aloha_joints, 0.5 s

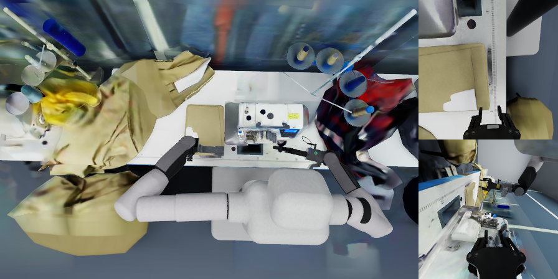R joints -24 44 -14 -104 -94 -47 -41, 245 -53 150, 20 98 -2, -11 4 99, 25. L joints -94 93 131 -127 7 34 -59, 215 353 61, -1 6 -100, -100 2 2, 38. Camera 79 250 1416, 15 1 -99, 3 -100 0
[-1.648, 1.624, 2.291, -2.212, 0.117, 0.600, -1.022, 0.55, -0.414, 0.772, -0.250, -1.820, -1.649, -0.814, -0.718, 0.36]

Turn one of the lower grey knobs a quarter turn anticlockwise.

[-1.643, 1.613, 2.298, -2.204, 0.108, 0.603, -1.006, 0.54, -0.383, 0.766, -0.282, -1.798, -1.694, -0.799, -0.748, 0.34]
